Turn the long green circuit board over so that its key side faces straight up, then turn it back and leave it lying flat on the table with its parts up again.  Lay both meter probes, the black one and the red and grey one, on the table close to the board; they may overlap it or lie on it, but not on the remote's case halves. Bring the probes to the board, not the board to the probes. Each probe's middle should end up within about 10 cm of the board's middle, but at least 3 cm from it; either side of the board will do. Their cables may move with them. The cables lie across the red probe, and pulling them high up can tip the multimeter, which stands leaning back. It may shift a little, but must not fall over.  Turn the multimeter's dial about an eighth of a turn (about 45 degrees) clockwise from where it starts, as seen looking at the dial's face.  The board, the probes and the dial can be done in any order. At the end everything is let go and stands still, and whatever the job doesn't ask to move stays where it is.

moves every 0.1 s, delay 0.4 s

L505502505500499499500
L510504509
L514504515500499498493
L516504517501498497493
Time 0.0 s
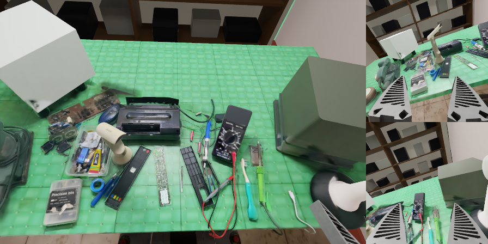C558 R576587262498535594595530491120e634574119 L445620239497537593595530491119e399559096

L516503519501498498492
L515503519501498498495
L515502520501498498493
L515503520501497498495
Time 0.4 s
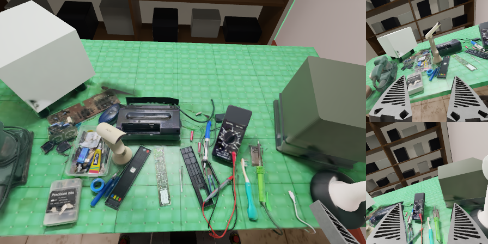C558 R576587262498535594595530491120e634574119 L450623243496538592596526493112e399568102

L515503521501497498492
L515503522502497497495e523541517
L516504523501497497492e530543515
L518506524501496496494
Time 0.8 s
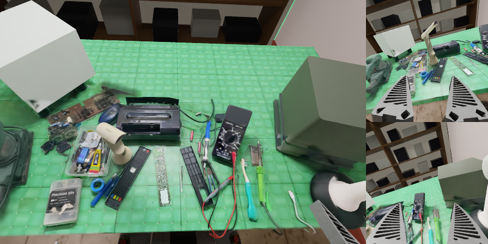C558 R576587262498535594595530491120e634574119 L458626249494539592597523496102e402584112

L521505528501496496488
L524507530501495496491
L527508533501495495487e552539524
L529508535501495494491e558534521
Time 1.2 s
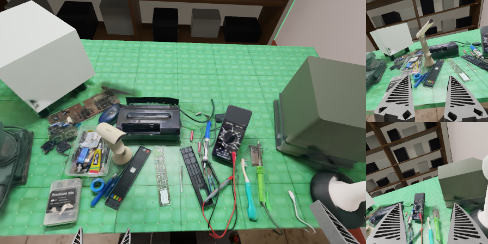C558 R576587262498535594595530491120e634574119 L466630257493539592598518500090e412600121

L534512533500495493486
L534512534500495494491
L532510535501494494487e552515525
L532509534501494494491e554511521
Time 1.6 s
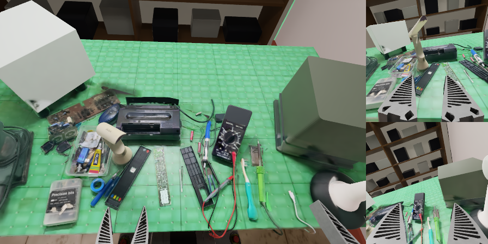C558 R576587262498535594595530491120e634574119 L476634269490539592599511506071e428613132

L528508524500496494492
L519503517500498496500
L508500509
L502498504e509500497
